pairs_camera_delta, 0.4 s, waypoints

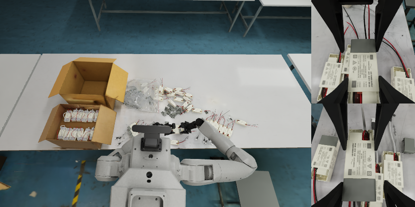R 229 246 1400, -72 40 57, -10 -87 49, 52. L 165 251 1388, 78 27 57, 7 86 -50, 39. Camera 1428, 2 -50 -87

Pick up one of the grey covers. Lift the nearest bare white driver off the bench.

R: position x=-6 y=+0 z=+0 rotation rx=+0.0 ry=-0.5 rz=+0.4 grip=+1 | L: position x=-2 y=+0 z=+3 rotation rx=+0.3 ry=-0.7 rz=-0.1 grip=-39
